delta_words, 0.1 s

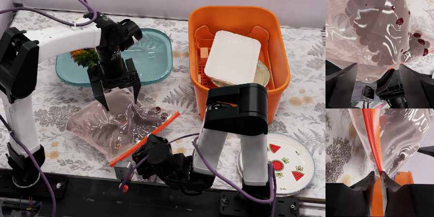R -36 1081 853, -54 32 78, -16 -95 27, 13. L -117 1016 936, 7 99 8, 96 -9 28, 70. Camera 1145, 0 74 67, 100 0 0

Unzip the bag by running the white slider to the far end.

R right 34 down 1 away 12 tipaway 1 cw 3 tipright 1 close 6 L left 15 down 16 near 9 tipnear 2 cw 1 tipleft 5 close 1
